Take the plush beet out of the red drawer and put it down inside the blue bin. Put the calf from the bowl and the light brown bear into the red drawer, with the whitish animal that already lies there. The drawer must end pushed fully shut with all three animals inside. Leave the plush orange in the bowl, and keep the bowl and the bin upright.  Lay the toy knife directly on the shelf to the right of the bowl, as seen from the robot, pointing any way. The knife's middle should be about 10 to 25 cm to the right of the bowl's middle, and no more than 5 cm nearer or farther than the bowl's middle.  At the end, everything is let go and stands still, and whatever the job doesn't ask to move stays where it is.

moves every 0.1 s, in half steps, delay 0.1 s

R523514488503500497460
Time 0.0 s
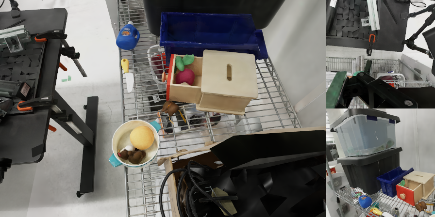C563 R402532391480598510479486597089e303462343

R548528475507500495460
R568542464508500494460
R557536465507500495462
R562538461507500495472
R568538461507498492482
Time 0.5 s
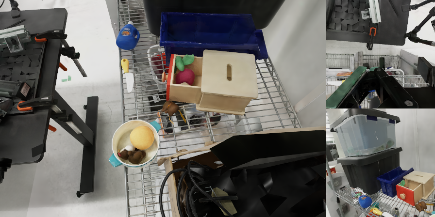C563 R409537388482597514480483597049e307460344

R578542456508498491493
R558534463505498494500
R561536460505498494500
R566538460505498494500
R578542456506498490500
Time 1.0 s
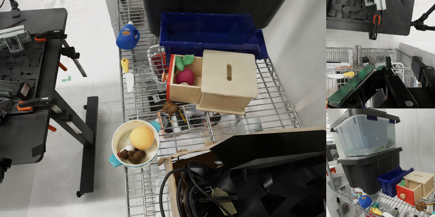C563 R420544382486597519480479596036e314459344

R560532464505498494500
R563534464505498494500
R568534464507498492500
R581538461509498492500
R563526470508500494500
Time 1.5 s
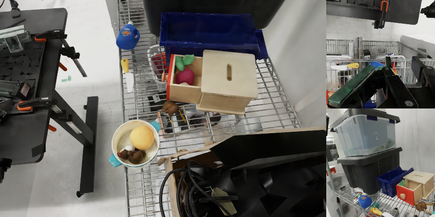C563 R431551376490597522480477595036e322457345

R570528471510500495500
R576528470511500494500
R586532468512500492500
R569524475511498494500
R573528473511498494500
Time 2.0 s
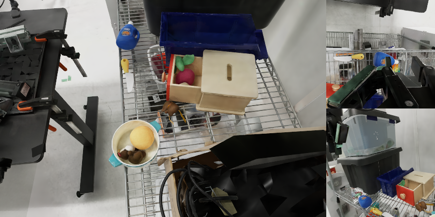C563 R441558369494596526479473594036e331457345

R579530470511498494500
R588534465512500492500
R572526472508500494500
R576530470509500492500
R581532470509500492500
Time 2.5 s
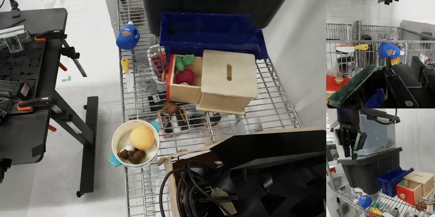C563 R452565363497595531479469593036e342458346

R590536466513500490500
R573528470509498492500
R577532469509498492500
R581536470511500491500
R591540468515500489500
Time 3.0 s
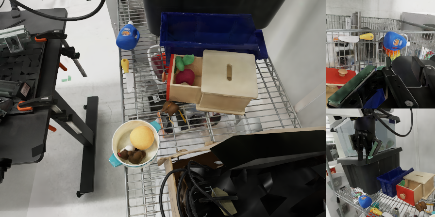C563 R463571358500593536478465591036e354460346

R575532475511500491500
R577536472511500491500
R583538474512500489500
R593544472513500488500
R576534476511498491500
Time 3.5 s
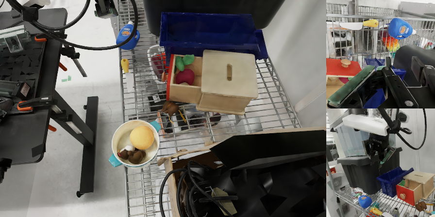C563 R474579354505591542477460589036e365465345

R579540476511498491500
R585542478511498491500
R592546479513498490500
R575536483511498494500
R577542484512498492500
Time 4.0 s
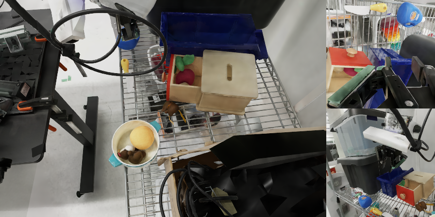C563 R485587349509588547476456587036e377472344

R581544488515498492500
R589548489518498492500
R572536490514498493500
R573540492517496493500
R579542494518496492500
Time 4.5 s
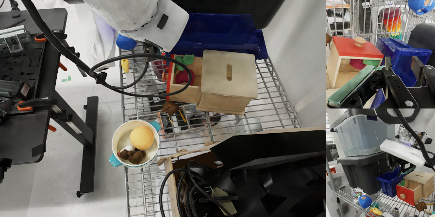C563 R496595346512585551476453585036e387480341

R583544495521496491500
R571536495517496493500
R565536495517498493500
R559528498515498492500
R557522501515498492500
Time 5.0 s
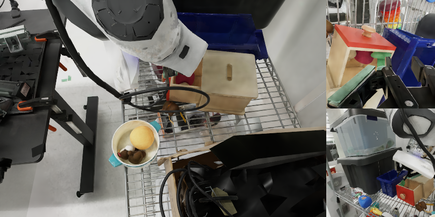C563 R506605344514581557474448581036e397492337

R551516502514496493500
R544512501514496493500
R538508501511496494500
R536506502511498494500
R531504503511498494500
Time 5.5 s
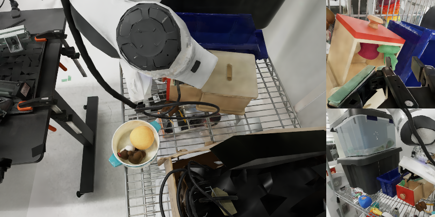C563 R512609344516578560473445579036e401499335

R530504502511498494500
R528504501510498495500
R524500502510496495500
R519496503508496497500
R516494503508498497500
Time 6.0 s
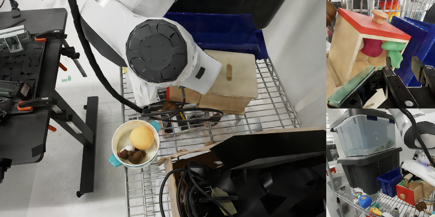C563 R515612344517577562472444578036e403503333

R513492503507498495500
R513490503507498495500
R512490505507498495500
R509492502505498497500
R506496500
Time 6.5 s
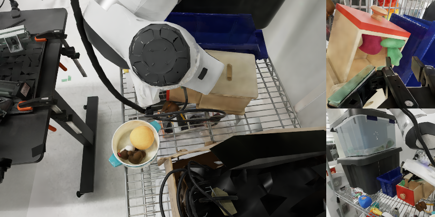C563 R516611344518576563471443577036e403504333

hold
hold
hold
hold
hold
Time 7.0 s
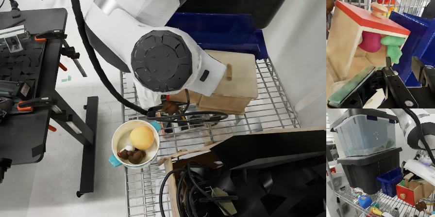C563 R517611344518574564470442576036e404505332

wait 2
R510518516
R519534530
R526546538
R524540531
R523540525
R524534518
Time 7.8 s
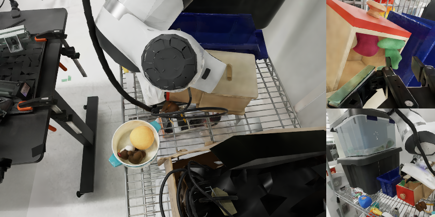C563 R518615349516573566469440574036e405509333

R523530517496504499500
R522528514496504499500
R519524511496506499500
R518522510494506500500
R516522509494506500500
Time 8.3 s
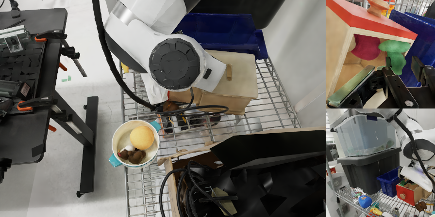C563 R519619352516573566468440574036e407513334

R516520509494506500500
R518522510496506502500
R516520509496506502500
R515516505496506502500
R513512503496506502500
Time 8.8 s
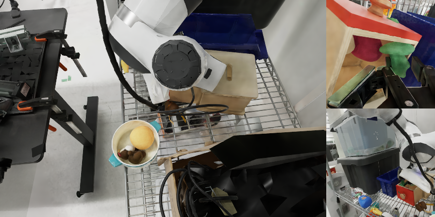C563 R520622354516573566468441574036e408515334

R513508500496506502500
R511506499496508502500
R510506501496508502500
R507506501496506502500
R504504501
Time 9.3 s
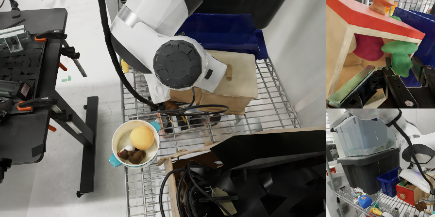C563 R521623354517574565469441575036e408516335

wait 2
R498502496
R498502496
R497502497
R497500497
R497500497
hold
R500496500500498500464
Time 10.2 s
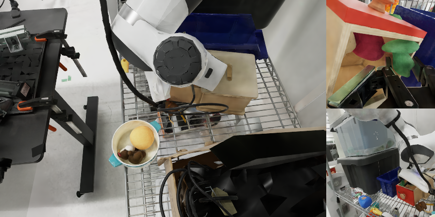C563 R522623355517575564471442576036e408516335

R500494503500498500464
R500494503500498500468
R497498500500500500475
R496500499500500500477
R496500499499500502478
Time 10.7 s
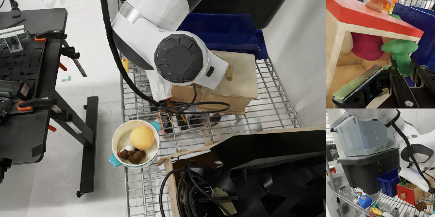C563 R523622355518574564470442576022e408516336

R496500499499500502478
R496500499
R496500499
R496500499
R496500499
R496500499
R496500499
R496500499
R496500499
R495478493
R498456487
R499416486
R498380490
R496348505
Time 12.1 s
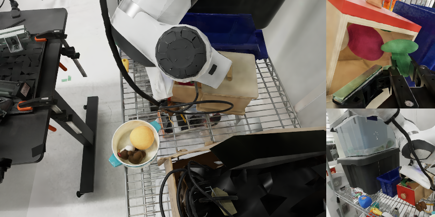C563 R524618352518576563471443577022e407514336

R493332518
R491366526498484493490
R488406532493472486490
R489448538487462481490
R490474542486454477490
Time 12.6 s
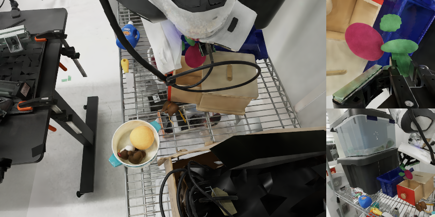C563 R525594354518577561464447577022e403502337

R495484543484450473490
R499482544484450473490
R507478543484450470490
R513476543485450469490
R517478544483450467490
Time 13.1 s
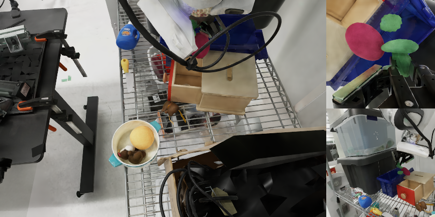C563 R524592361512582555438463569022e403501341

R522482542483450467490
R525488545483450467490
R529490546485450466490
R535496551485450466490
R540502555485450466490
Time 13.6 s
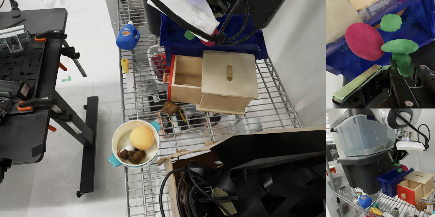C563 R525591367511587548416483551022e403500345

R545514558485450466490
R551524557485450466490
R553542551483450467490
R555552547485450469490
R550572537492464475490
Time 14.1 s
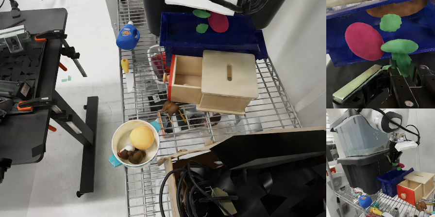C563 R529594376513591539403503525022e404504350

R545584531497478482490
R539594523502486489490
R535576517503492490490
R535572514505494491490
R532566515505494491490
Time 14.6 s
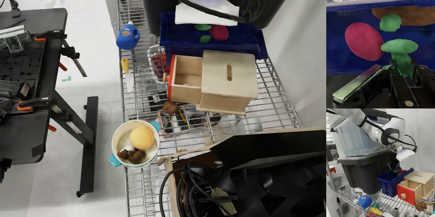C563 R531610380514592536401509514022e408513352

R529562515507494492490
R529558515507494492490
R528544514507496492490
R529536512507496492490
R528528511507496492490
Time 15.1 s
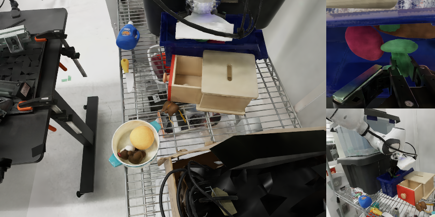C563 R532621380514592536401509514022e410521353

R528522511507496492490
R525520511507496492490
R525520511507496492490
R525520511507496492490
R523520510507496492490
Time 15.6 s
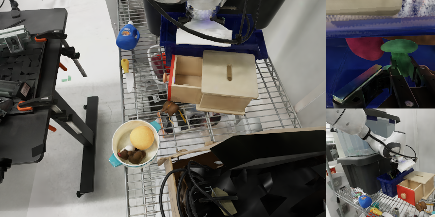C563 R533625381514592536401509514022e411525353

R523516510507496492490
R521510510507496492490
R521506510507496492490
R521502510507496492490
R521500510507496492490
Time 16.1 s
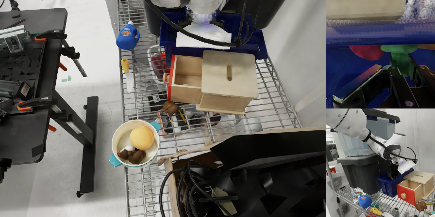C563 R533628381514592536401510514022e411527353

R521500510507496492490
R518500507508496494490
R514500502507498495490
R510500498
R504498498
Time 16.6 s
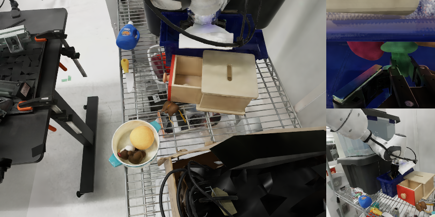C563 R535628382516591538401512512022e412530352

hold
R498498506
R496498507
R496498505
R497500503
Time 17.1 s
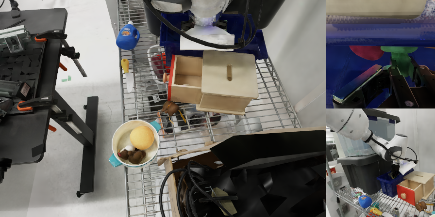C563 R536628382517590539402513512022e412531352

hold
hold
hold
hold
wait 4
R497500497499500502515
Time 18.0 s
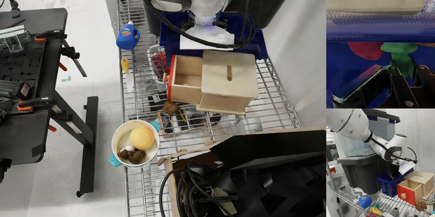C563 R536628382517590540402513512021e412531352

R497500497499500502515
R497500497499500502515
R497500500499500502507
hold
hold
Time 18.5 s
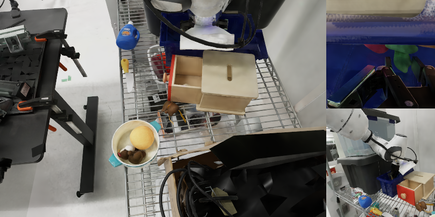C563 R536628382517591539402513512036e412531352

hold
hold
hold
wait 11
R494454482495506503500
R487410463489514506500
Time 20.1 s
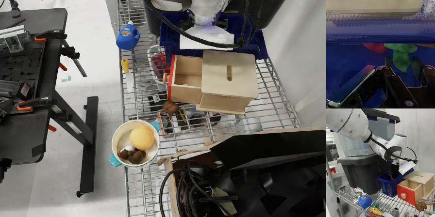C563 R536628382516591539402512512036e411529352

R477374444485518508500
R462356430482520511500
R446382422484522513500
R434418417485524514500
R435458428488520511500
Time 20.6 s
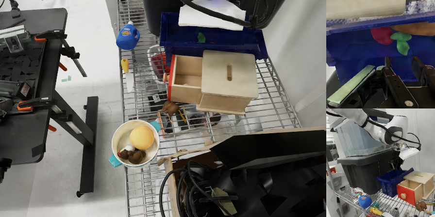C563 R535605371518593531403510524036e408514351

R432492428491526511500
R432508428492532509500
R441514436495530506500
R442514432495530503500
R444514430496530502500
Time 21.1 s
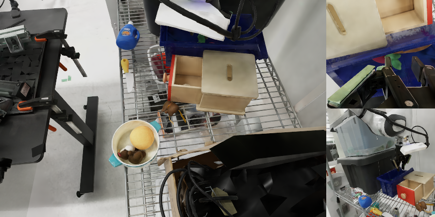C563 R526602357516596524409505541036e403501350

R442512426497532500500
R452510445500526500500
R452508445500526500500
R452508443501528498500
R450510433501530498500
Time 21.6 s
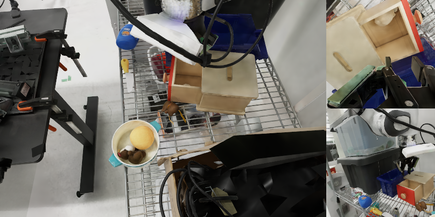C563 R518604343516597519418503557036e399494348

R458510448501524498500
R458510445501526498500
R457510442500528497500
R454510434498530499500
R462508449498524499500
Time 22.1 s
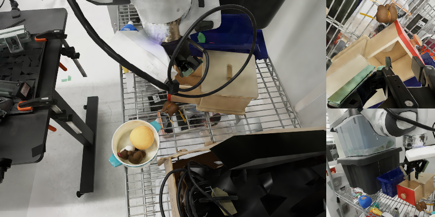C563 R510606330517597515429501571036e396490345

R461508448500524497500
R460508445500526497500
R455510435500530497500
R463508447500524497500
R463508445498526499500
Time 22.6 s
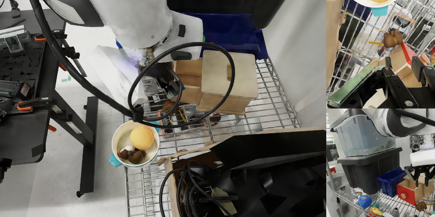C563 R503608317517598512443500582036e394487343

R463510442498530499500
R465510443498532499500
R463514442498538499500
R462516440500542500500
R459522438498540499500
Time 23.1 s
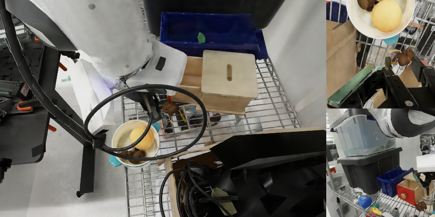C563 R496610305516598508459500591036e393485342

R458526435498534499500
R463526439497528497500
R469524447497522497500
R477524459498518496500
R485526469498516496500
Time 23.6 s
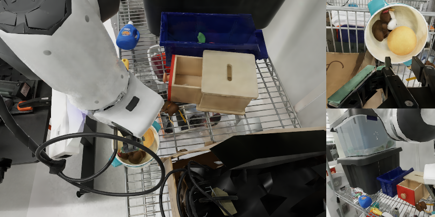C563 R487614291515599504482499598036e392485339

R490526475497516497500
R494526479497514497500
R499524483495512496500
R500524484495510496500
R500526484495508496500
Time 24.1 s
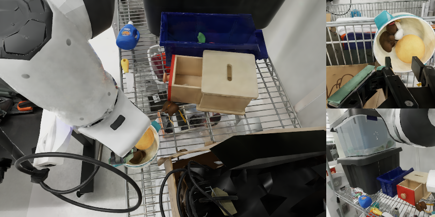C563 R483616287515599503492498600036e392485338

R500526484495508496500
R502524483495506496500
R503522487497504497500
R508518491
R510516495
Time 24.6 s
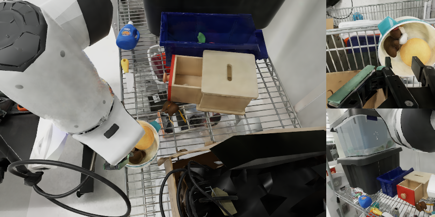C563 R481618284515599502497499600036e393486338

R511514496
R513514498
R513514498
R513514498
R511512499
R509508502
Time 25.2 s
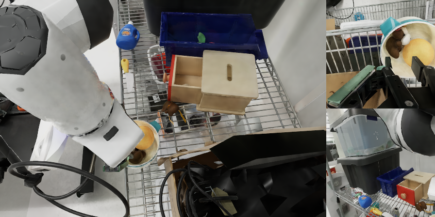C563 R481619284515599501498500600036e393487338

R507502501
R507498498
R505496497
R503496497
hold
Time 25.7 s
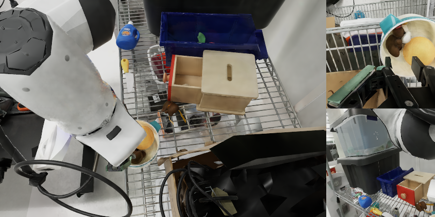C563 R483620284516599500498500600036e394487337

hold
R497500503
R497500503
R497500503
hold
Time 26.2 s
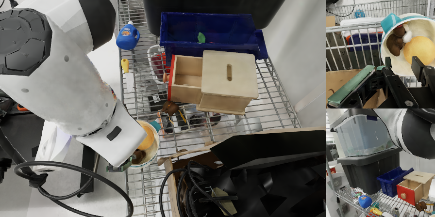C563 R483619283516599500497500600036e394488337

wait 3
R502528501500496500493
R504550501500492500493
R507566498500490500495
R509552492498494499500
R516546487
R519538487495500496500
